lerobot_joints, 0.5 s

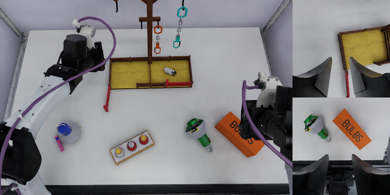R joints -6 68 79 -72 -3 -5, 235 -322 249, 49 1 -87, 1 -100 0, 48. L joints -16 115 90 -13 0 -12, 524 159 141, 76 -20 -62, -13 -98 15, 37. Camera 68 -35 899, 37 2 -93, 0 -100 -2
{"right_j1.pos": -5.7, "right_j2.pos": 67.6, "right_j3.pos": 78.9, "right_j4.pos": -72.3, "right_j5.pos": -3.0, "right_j6.pos": -4.7, "right_grip.pos": 55, "left_j1.pos": -15.9, "left_j2.pos": 114.7, "left_j3.pos": 90.0, "left_j4.pos": -13.4, "left_j5.pos": -0.4, "left_j6.pos": -12.1, "left_grip.pos": 42}

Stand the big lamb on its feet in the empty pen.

{"right_j1.pos": -5.7, "right_j2.pos": 67.6, "right_j3.pos": 78.9, "right_j4.pos": -72.3, "right_j5.pos": -3.0, "right_j6.pos": -4.7, "right_grip.pos": 56, "left_j1.pos": -22.8, "left_j2.pos": 129.0, "left_j3.pos": 105.9, "left_j4.pos": -28.6, "left_j5.pos": -14.4, "left_j6.pos": -18.0, "left_grip.pos": 42}
